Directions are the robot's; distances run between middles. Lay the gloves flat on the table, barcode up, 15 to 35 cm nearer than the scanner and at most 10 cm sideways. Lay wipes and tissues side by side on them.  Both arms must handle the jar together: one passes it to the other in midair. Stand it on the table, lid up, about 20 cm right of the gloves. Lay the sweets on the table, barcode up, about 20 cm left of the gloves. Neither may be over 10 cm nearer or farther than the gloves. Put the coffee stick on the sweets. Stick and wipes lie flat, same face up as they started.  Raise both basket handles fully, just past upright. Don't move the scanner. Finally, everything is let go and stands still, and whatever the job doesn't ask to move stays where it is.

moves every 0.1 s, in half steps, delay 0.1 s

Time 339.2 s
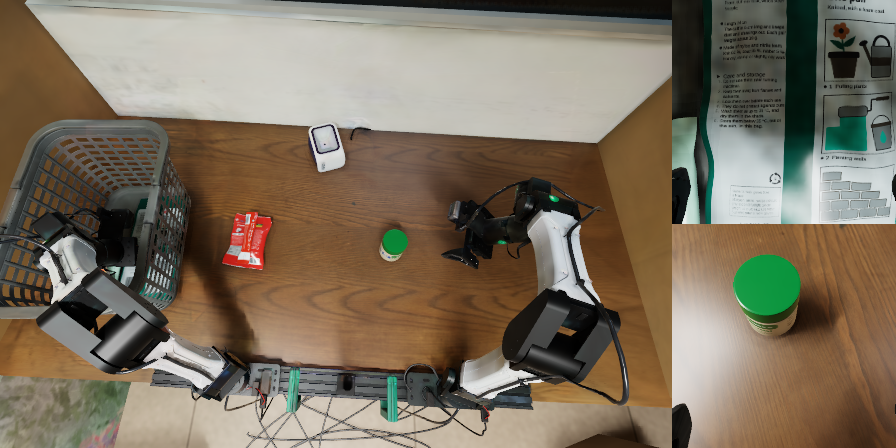C566 R566688324439577519530500595097 L375708323505593538600494501097

L515538521501506492500
L519530521502506494500
L518524523502504496500
L517522521
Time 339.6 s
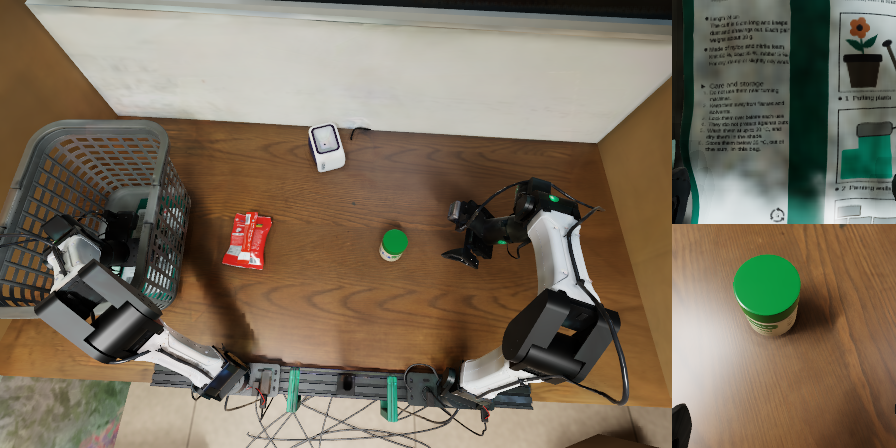C566 R566688324439577519530500595097 L374714325507592538600492500097

L519522517
L517520515
L517518515
L517518515
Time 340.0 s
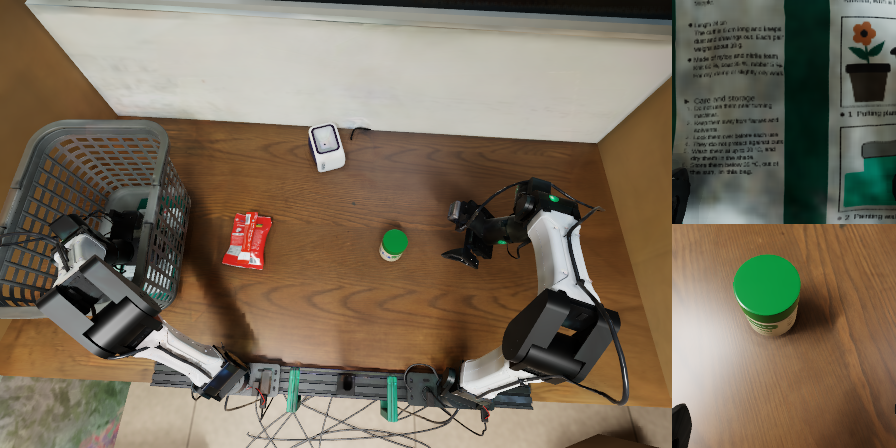C566 R566688324439577519530500595097 L375717327508592538600492498097

L517520515
L515516511
L514512507
L514508505
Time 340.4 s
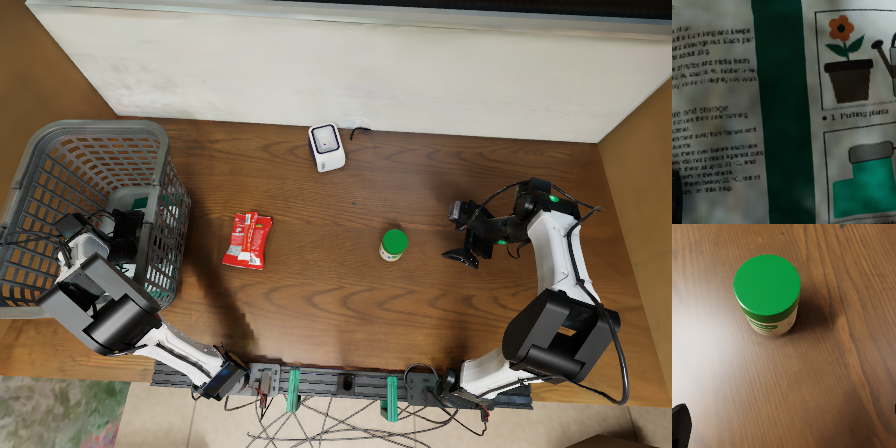C566 R566688324439577519530500595097 L375719328508592539600492498097

L514508505
L514508507
L514508505
L514508505
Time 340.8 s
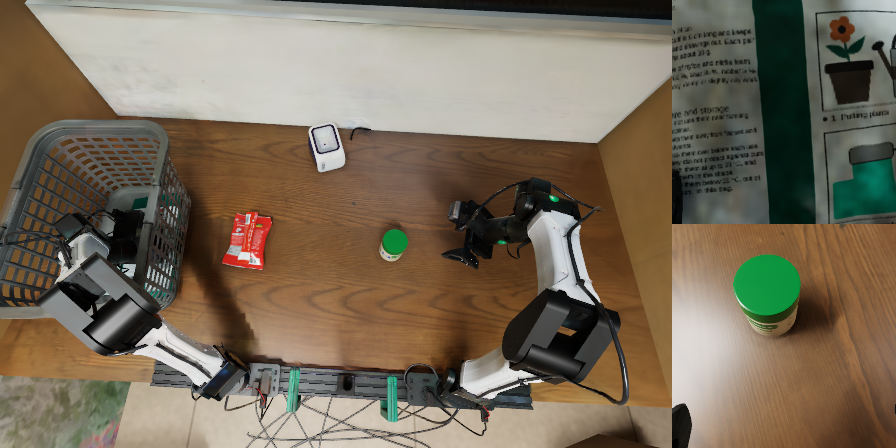C566 R566688324439577519530500595097 L375719328508592539600492498097

L514508505
L514508503
L512508501
L512508501
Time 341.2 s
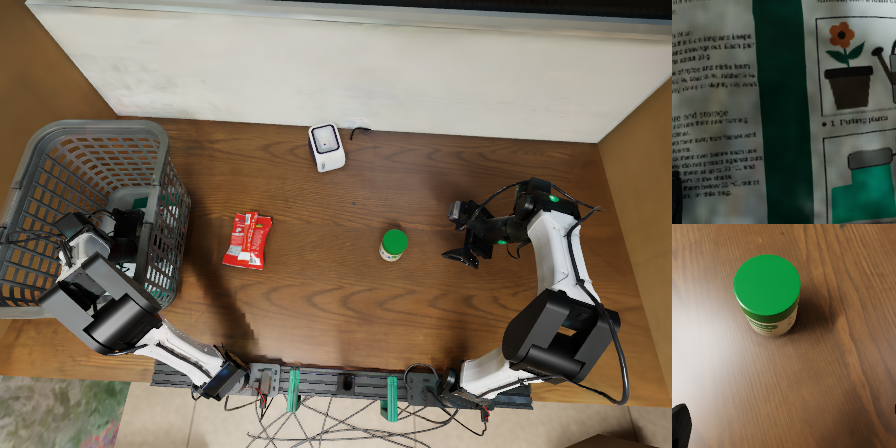C566 R566688324439577519530500595097 L375719329507592539600492499097

L512508501
L512508501
L512508501
L512508501
L512508501
L512508501
L512508501
L512508501
L512508501500502496495
L512508501500502496495
L512508499500502496492
L510508497500502496492
